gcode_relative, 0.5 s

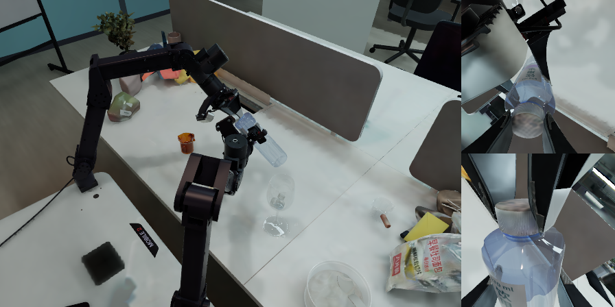R 463 -5 193, 84 53 -4, 42 -61 68, 55. L 440 33 241, 34 -57 -75, 7 81 -58, 33. Camera -101 -564 838, 47 55 -69, 76 -65 0

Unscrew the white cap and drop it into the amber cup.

T1 G91 G1 X0.0 Y0.0 Z0.0 A0.0 B0.0 C0.0 S14.9
T2 G91 G1 X-1.3 Y1.5 Z2.5 A-7.3 B37.7 C42.4 S0.0
